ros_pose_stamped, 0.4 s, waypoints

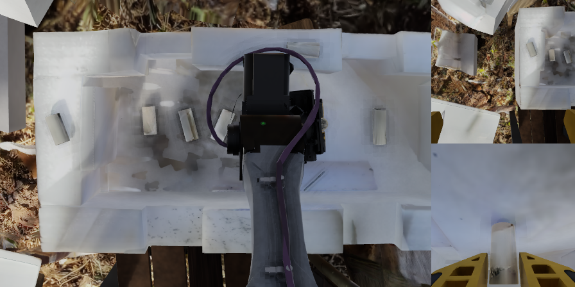R 389 -237 36, 2 -51 -86, 100 8 -3, 20. L 275 201 389, 48 2 -88, 1 -100 -1, 93. Camera 442 -113 869, -10 3 -99, 0 -100 -3
right_pose: {position: {x: 0.3888, y: -0.2373, z: 0.0362}, orientation: {x: 0.650, y: 0.713, z: -0.189, w: 0.183}}
right_gripper: {position: 0.0198}
left_pose: {position: {x: 0.2749, y: 0.2005, z: 0.3891}, orientation: {x: -0.969, y: -0.004, z: -0.248, w: 0.008}}
left_gripper: {position: 0.0930}

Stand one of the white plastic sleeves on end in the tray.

right_pose: {position: {x: 0.3979, y: -0.2461, z: 0.0406}, orientation: {x: 0.644, y: 0.705, z: -0.200, w: 0.219}}
right_gripper: {position: 0.0132}
